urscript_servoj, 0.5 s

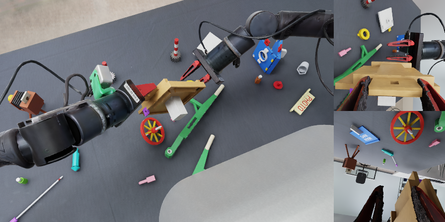R joints 33 134 -77 31 -46 114, 454 -108 222, -3 79 -61, -97 -17 -18, 28. L joints -44 137 -47 33 41 -114, 414 23 317, 37 -75 -55, -5 -61 79, 50. Camera 169 79 783, 37 -16 -91, -40 -92 0
servoj([0.5766, 2.3358, -1.3449, 0.5376, -0.7955, 1.9875]) # right
rq_move(181) # right
servoj([-0.7599, 2.3873, -0.8236, 0.5790, 0.7225, -1.9890]) # left
rq_move(121) # left

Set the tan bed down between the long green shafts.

servoj([0.6167, 2.2863, -1.3486, 0.5963, -0.8352, 1.9412]) # right
rq_move(180) # right
servoj([-0.7623, 2.3870, -0.8215, 0.5751, 0.7245, -1.9861]) # left
rq_move(230) # left
